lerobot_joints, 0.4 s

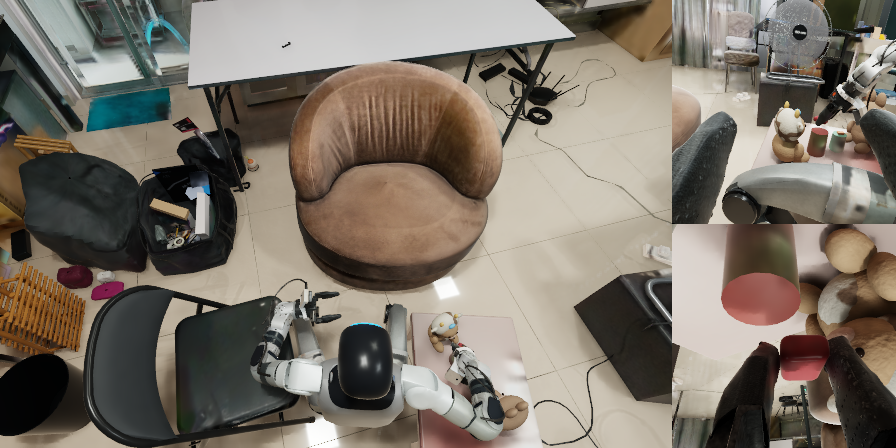R joints 34 -63 -10 -10 -88 -33 24, 168 -350 409, 44 -19 -88, 49 87 6, 23. L joints -14 44 -24 12 -59 -10 -75, 248 73 564, 11 -98 15, -99 -9 13, 66. Camera -171 46 1637, 56 3 -82, 5 -100 -1
{"right_j1.pos": 33.6, "right_j2.pos": -63.4, "right_j3.pos": -10.0, "right_j4.pos": -10.0, "right_j5.pos": -88.0, "right_j6.pos": -32.9, "right_j7.pos": 24.3, "right_grip.pos": 31, "left_j1.pos": -14.5, "left_j2.pos": 44.3, "left_j3.pos": -23.5, "left_j4.pos": 11.6, "left_j5.pos": -58.9, "left_j6.pos": -10.2, "left_j7.pos": -74.7, "left_grip.pos": 88}

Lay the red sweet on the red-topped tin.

{"right_j1.pos": 32.9, "right_j2.pos": -63.7, "right_j3.pos": -8.7, "right_j4.pos": -7.5, "right_j5.pos": -91.3, "right_j6.pos": -31.9, "right_j7.pos": 23.6, "right_grip.pos": 0, "left_j1.pos": -15.1, "left_j2.pos": 45.8, "left_j3.pos": -25.9, "left_j4.pos": 11.8, "left_j5.pos": -60.7, "left_j6.pos": -11.8, "left_j7.pos": -74.0, "left_grip.pos": 88}
